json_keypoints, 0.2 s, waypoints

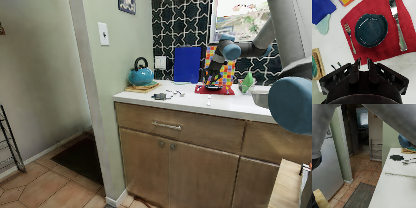R 602 -439 74, 36 -7 -93, -93 -10 -35, 22. Camera 137 523 285, 67 -66 -33, -71 -70 -3
{"arm": {"points": [559.3, -430.9, 185.8, 621.9, -436.7, 81.4, 583.0, -440.8, 66.7]}}

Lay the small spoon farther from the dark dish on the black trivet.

{"arm": {"points": [630.6, -389.7, 188.5, 676.0, -380.5, 75.8, 639.5, -399.2, 67.4]}}
